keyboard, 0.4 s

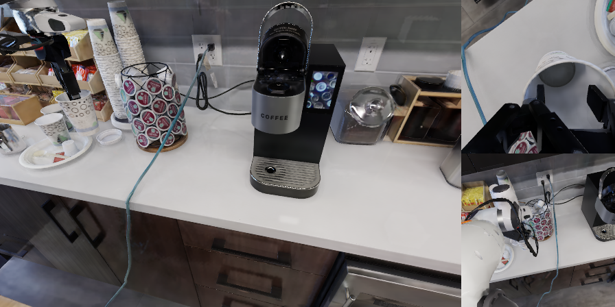R -436 248 586, -1 100 -3, -66 2 75, 51. Camera 483, -2 60 80, 100 3 0

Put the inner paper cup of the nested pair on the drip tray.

> d40 f2 s20 e9 x1
